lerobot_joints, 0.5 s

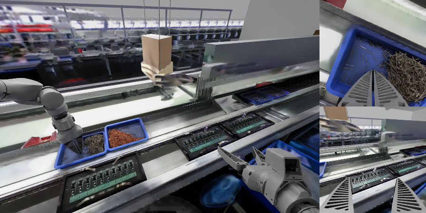R joints -144 5 9 -166 5 -24 8, 215 -260 186, 93 0 -36, 0 -100 -1, 119. L joints -37 66 140 -73 -174 36 52, 335 470 21, 0 0 -100, 73 -68 0, 1. Base. Camera -116 26 595, 84 2 -54, 1 -100 -1
{"right_j1.pos": -143.6, "right_j2.pos": 5.0, "right_j3.pos": 9.2, "right_j4.pos": -166.4, "right_j5.pos": 5.2, "right_j6.pos": -23.8, "right_j7.pos": 7.8, "right_grip.pos": 99, "left_j1.pos": -37.3, "left_j2.pos": 65.6, "left_j3.pos": 139.8, "left_j4.pos": -73.5, "left_j5.pos": -173.7, "left_j6.pos": 36.2, "left_j7.pos": 51.7, "left_grip.pos": 1, "forward.pos": 0.0, "left.pos": 0.0, "turn_left.pos": 0.0}

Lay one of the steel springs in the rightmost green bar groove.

{"right_j1.pos": -143.6, "right_j2.pos": 5.0, "right_j3.pos": 9.2, "right_j4.pos": -166.4, "right_j5.pos": 5.2, "right_j6.pos": -23.8, "right_j7.pos": 7.8, "right_grip.pos": 99, "left_j1.pos": -47.1, "left_j2.pos": 71.3, "left_j3.pos": 139.8, "left_j4.pos": -86.8, "left_j5.pos": -174.6, "left_j6.pos": 33.2, "left_j7.pos": 62.2, "left_grip.pos": 0, "forward.pos": -0.1, "left.pos": 0.0, "turn_left.pos": 0.0}
